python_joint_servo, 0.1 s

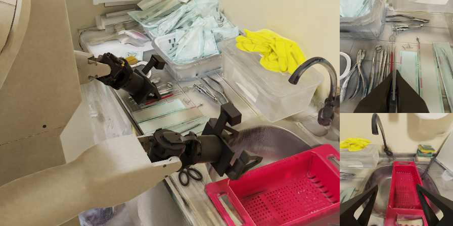R joints 31 -4 -3 127 -3 -27 1, 446 -243 148, 94 2 -35, 2 -100 1, 89. L joints -24 16 -22 -119 34 40 -42, 395 139 24, 68 5 -73, 8 -100 0, 8. Camera 21 -757 813, 32 68 -66, 91 -42 0
right.servo_j([0.538, -0.063, -0.049, 2.212, -0.057, -0.464, 0.022])
right.gripper.move(0.089)
left.servo_j([-0.422, 0.285, -0.381, -2.083, 0.597, 0.690, -0.733])
left.gripper.move(0.008)

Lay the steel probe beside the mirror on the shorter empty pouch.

left.servo_j([-0.418, 0.283, -0.384, -2.074, 0.595, 0.683, -0.733])
left.gripper.move(0.009)
